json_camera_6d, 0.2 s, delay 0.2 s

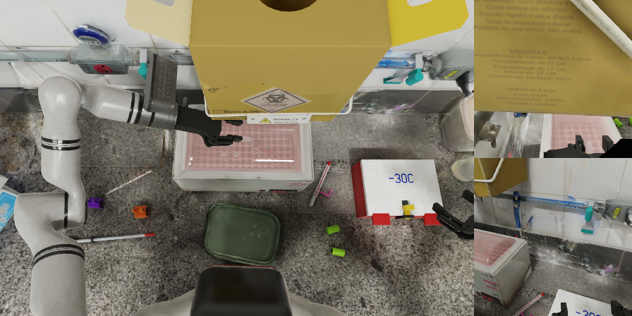R 427 90 580, -29 -56 78, 93 -36 9, 62. L -3 -60 638, 87 15 46, -1 96 -28, 30. Camera 845, 0 -29 -96
{"right": {"position": [0.427, 0.090, 0.580], "rotation": [-0.231, -0.750, -0.620, 0.929, -0.360, 0.089], "gripper": 0.062}, "left": {"position": [-0.003, -0.060, 0.638], "rotation": [0.486, -0.243, -0.840, -0.012, 0.959, -0.285], "gripper": 0.030}}

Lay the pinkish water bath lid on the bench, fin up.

{"right": {"position": [0.427, 0.090, 0.580], "rotation": [-0.231, -0.750, -0.620, 0.929, -0.360, 0.089], "gripper": 0.062}, "left": {"position": [0.015, -0.046, 0.665], "rotation": [0.486, -0.243, -0.839, -0.019, 0.957, -0.289], "gripper": 0.017}}
